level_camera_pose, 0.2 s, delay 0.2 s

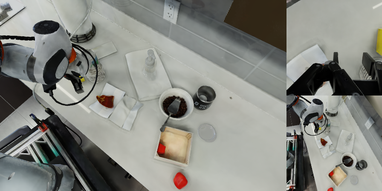R -280 720 398, -3 100 0, -41 -1 91, 42. Camera 820, 0 90 44, 100 0 0
R430680350497600500459499591042

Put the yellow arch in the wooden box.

R420682363500600500454500589042
